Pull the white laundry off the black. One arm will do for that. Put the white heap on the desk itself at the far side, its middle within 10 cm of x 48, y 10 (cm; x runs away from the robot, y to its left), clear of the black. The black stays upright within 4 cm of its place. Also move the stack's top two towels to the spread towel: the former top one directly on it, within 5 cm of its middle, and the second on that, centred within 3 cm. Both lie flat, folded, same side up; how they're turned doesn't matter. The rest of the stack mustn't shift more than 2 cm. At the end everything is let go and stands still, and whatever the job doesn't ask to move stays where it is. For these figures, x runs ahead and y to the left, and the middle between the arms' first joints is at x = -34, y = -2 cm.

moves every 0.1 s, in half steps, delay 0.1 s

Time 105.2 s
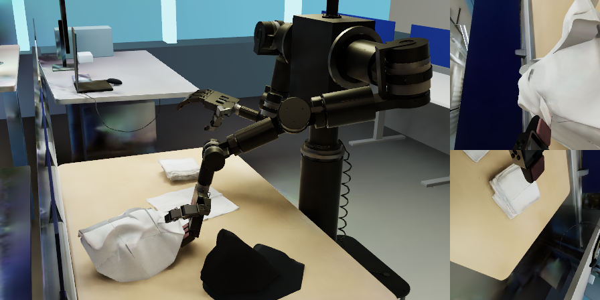C520 R477677815413536467465501594117e576670856 L448711639462541417556438444088e556619643

hold
hold
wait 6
L511486504499496491516
L523472508499494485516
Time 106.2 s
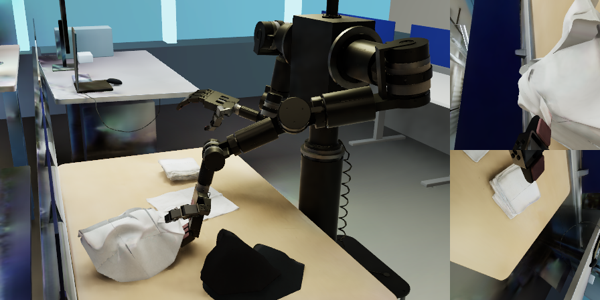C520 R477677815413536467465501594117e576670856 L449711639463541417555437445094e556618643

L534476517503492480500
L549486522506490472500e497492501
L552490526505490474500e503510503
L552498527504488476500
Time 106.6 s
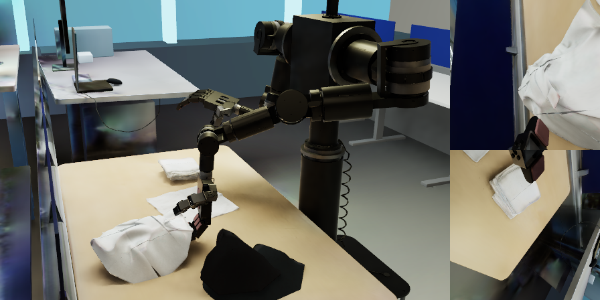C520 R477677815413536467465501594117e576670856 L459707643477549416547430447104e554611646

L550500527502490482500
L546498525502492488500
L537498520503494492500e529578474
L529498513501496496500e541618464
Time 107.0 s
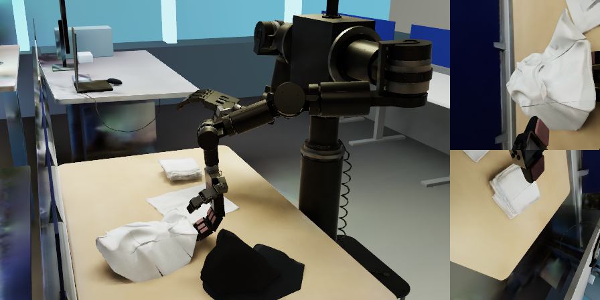C520 R477677815413536467465501594117e576670856 L469706649490553416541425448104e554609648

L524508498e527576478
L507506498
L500502500
hold
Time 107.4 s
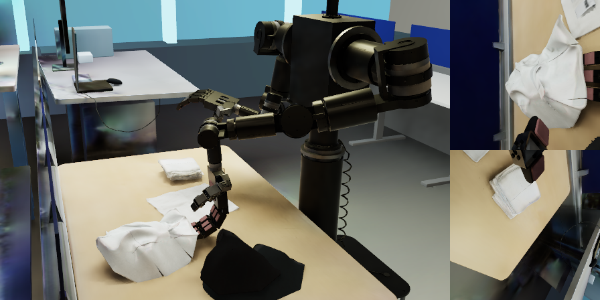C520 R477677815413536467465501594117e576670856 L472707650492553416541425448104e558622645

hold
hold
hold
hold
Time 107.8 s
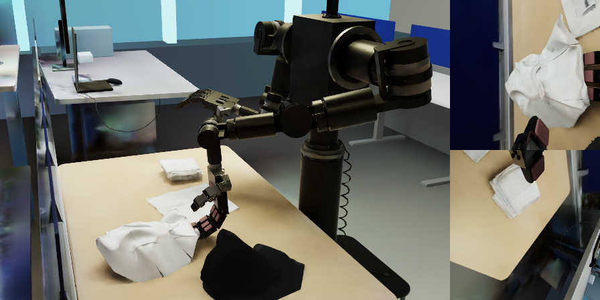C520 R477677815413536467465501594117e576670856 L472707650492553416542425449104e558622645

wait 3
L487488495499500502510
L476476489501500504510
L466478481498500510500
L460488475495500513500e496494492
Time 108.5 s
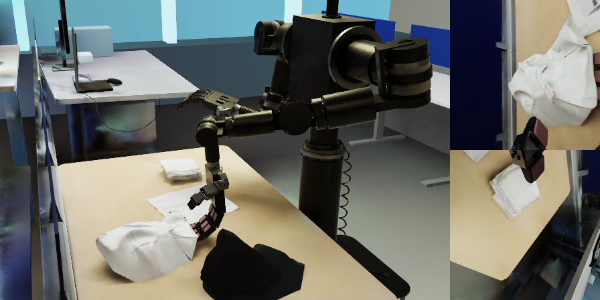C520 R477677815413536467465501594117e576670856 L469704648490553416544426448113e557620644

L462496471495500515500
L461498467494502517500
L469502474497502514500
L476502478498500512500
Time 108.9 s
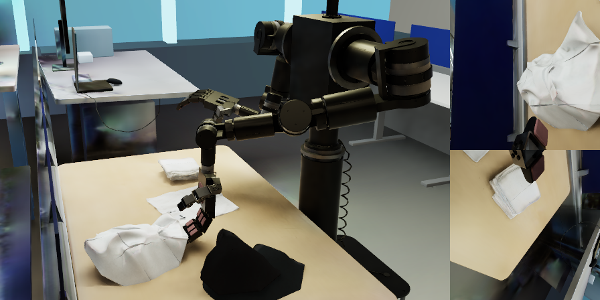C520 R477677815413536467465501594117e576670856 L460703642483548414552430451113e557621642

L489502490
Le498492506
Le498490506
hold
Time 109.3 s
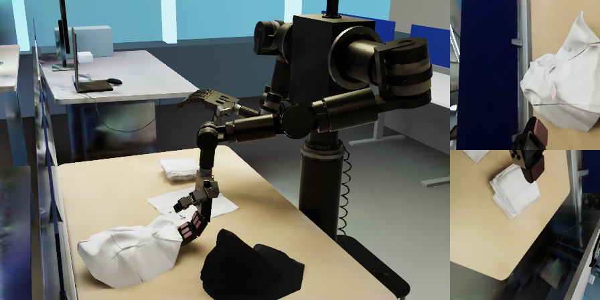C520 R477677815413536467465501594117e576670856 L457703640481546413555432452113e558622641

hold
hold
hold
hold
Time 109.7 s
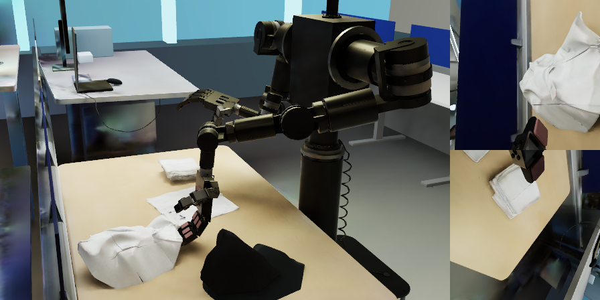C520 R477677815413536467465501594117e576670856 L458703640481547414555432451113e558622642

hold
hold
hold
L519498511502502488500
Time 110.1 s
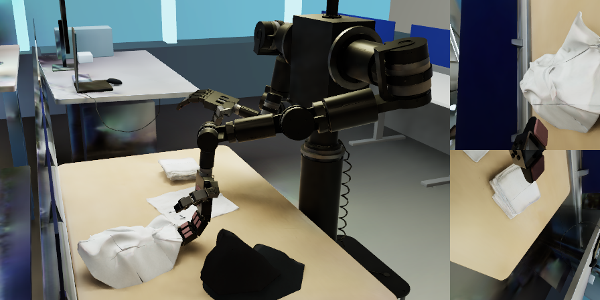C520 R477677815413536467465501594117e576670856 L458703640481547414555432451113e558622642

L536494524504502476500
L555488541505500481500
L572484554503500486500
L568468542503500499500
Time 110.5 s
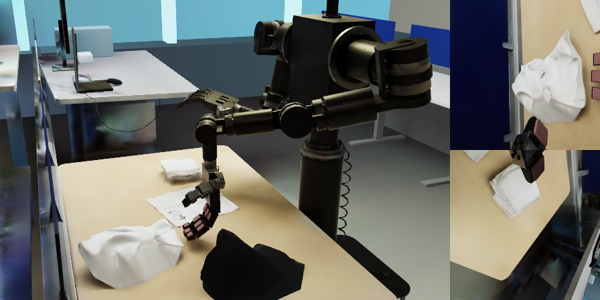C520 R477677815413536467465501594117e576670856 L468701647487551415544426449113e559622644

L552434526498500510500
L546420508496500516500
L540408495495502519500
L542412473492500521500
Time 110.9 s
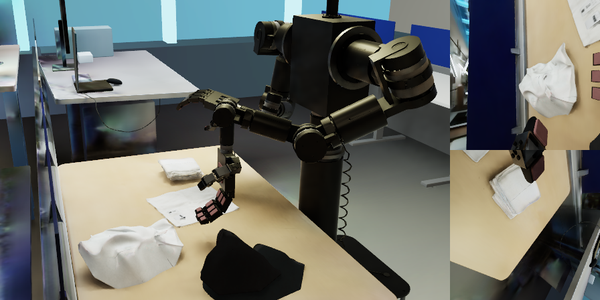C520 R477677815413536467465501594117e576670856 L479685652483549414550429450113e570639644

L542418456494500521500
L541424447495500519500
L542428439496498518500
L534438447496500516500
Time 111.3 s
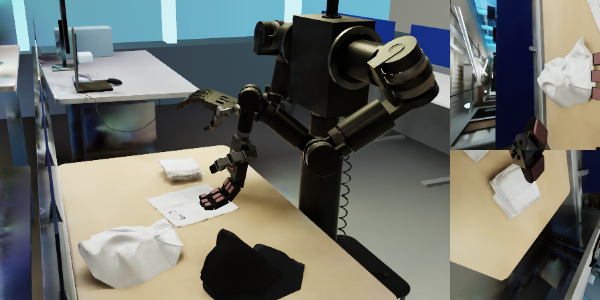C520 R477677815413536467465501594117e576670856 L487669644477542412559435453113e577647639

L529448455495500513500
L523462466497498509500
L515474476497498508500
L507486488
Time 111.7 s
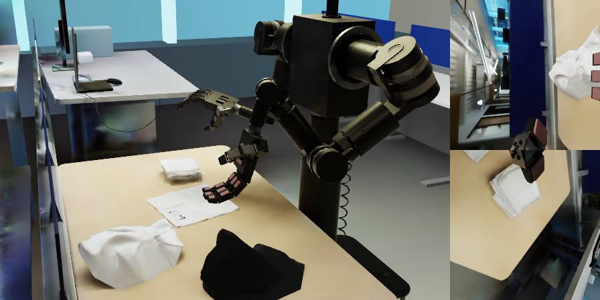C520 R477677815413536467465501594117e576670856 L494656633473537411566440455113e580651631

hold
hold
hold
R480510501498492495460
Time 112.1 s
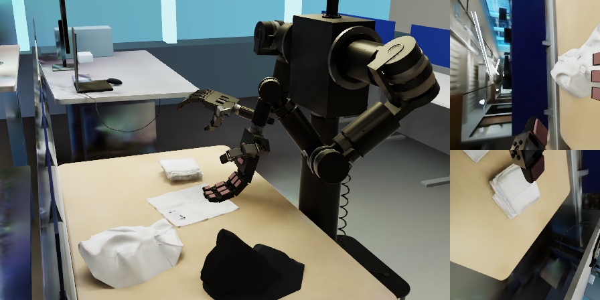C520 R477677815413536467465501594117e575670857 L495655632473536411567440455113e580651630

R460522505495482490460
R429536513494470481481
R405546514492460476479
R390548522490456475500
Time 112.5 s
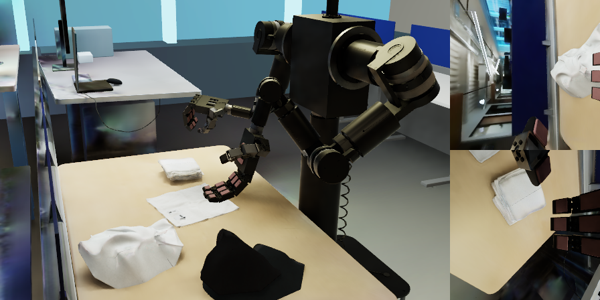C520 R465685815426544449448511585056e568666870 L495655632473536411567440455113e580651630

R385552524489454472500
R382550525491452473500
R381552529491454471500e392416591
R383546528491458473500e388418561
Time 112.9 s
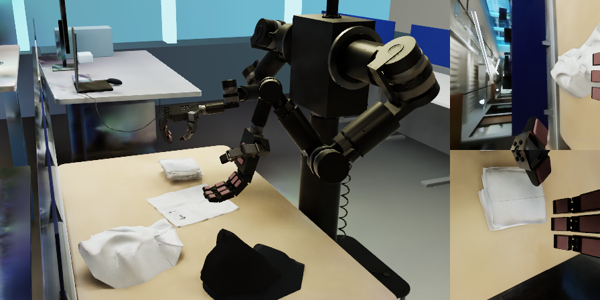C520 R445696816458551425427530562056e549653893 L495655632473536411567440455113e580651630

R389542525491460478500
R417540519495472485500
R449546518497486490500
R478544509499494496500
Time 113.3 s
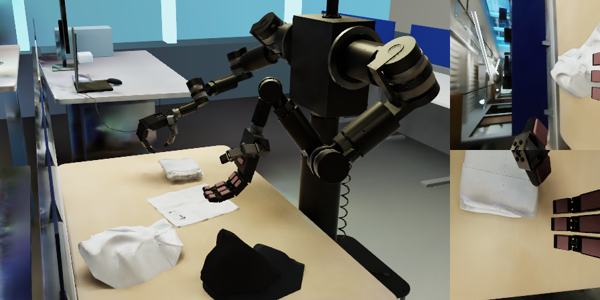C520 R423709820493550414420549534056e524637902 L495655632473536411567440455113e580651630

R494536504
R503520499
R503506499
hold
